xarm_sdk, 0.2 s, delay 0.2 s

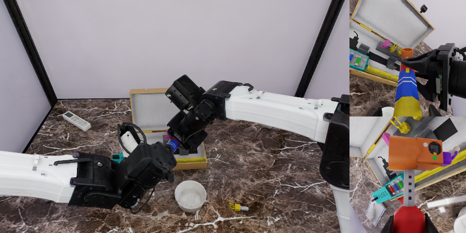R 327 -3 148, 35 35 -87, -49 -72 -48, 31. L 230 36 198, 86 -29 -43, 11 -71 69, 53. Camera -169 -1 663, 76 0 -65, 0 -100 -1
right.set_servo_cartesian([327.0, -3.1, 148.3, -151.0, -4.5, -36.8])
right.set_gripper_position(279)
left.set_servo_cartesian([230.2, 36.3, 197.6, 121.9, -35.3, 51.6])
left.set_gripper_position(476)

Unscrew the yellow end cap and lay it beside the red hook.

right.set_servo_cartesian([327.2, -2.8, 148.5, -150.9, -4.5, -36.8])
right.set_gripper_position(150)
left.set_servo_cartesian([230.7, 30.6, 194.2, 121.8, -35.9, 50.5])
left.set_gripper_position(474)
